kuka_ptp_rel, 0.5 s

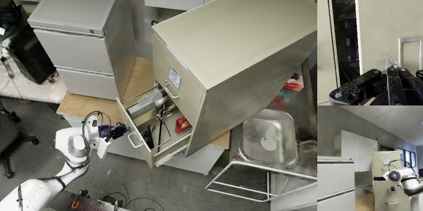R joints -18 -30 11 -145 -77 142 11, 511 -155 388, 56 -72 -41, -26 32 -91, 0. Camera 96 -424 1420, 49 14 -86, 28 -96 0

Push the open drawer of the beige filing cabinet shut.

PTP_REL {A1 -2.36, A2 10.89, A3 -2.21, A4 10.38, A5 -3.92, A6 2.55, A7 0.12}
GRIP(0.4)
